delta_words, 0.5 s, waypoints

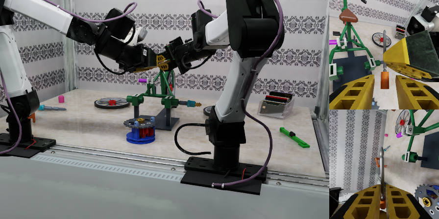R -13 165 1152, -75 34 57, 42 91 0, 4. L -41 172 1127, 67 40 62, 74 -35 -57, 27. Camera 398, 0 27 96, 100 -1 0

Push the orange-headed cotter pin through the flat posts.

R right 0 tipaway 0 close 4 L away 1 close 27
